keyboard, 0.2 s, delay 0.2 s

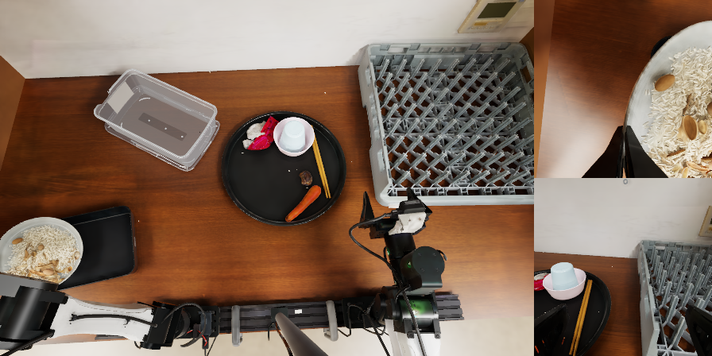R 271 700 232, -8 7 99, 100 -5 8, 94. L -636 780 100, -12 95 29, 97 4 24, 3. Camera 897, 0 93 36, 100 0 0

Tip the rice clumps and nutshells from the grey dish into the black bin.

L> d12 r13 k2 j7 x3
